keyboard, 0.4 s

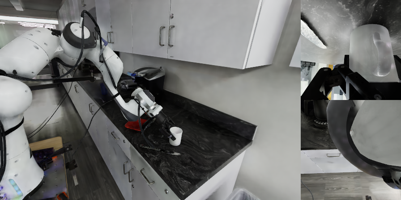R 157 496 707, 69 67 -28, 39 0 92, 70. Camera 545, 1 37 93, 100 -2 0

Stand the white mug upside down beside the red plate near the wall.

> x40
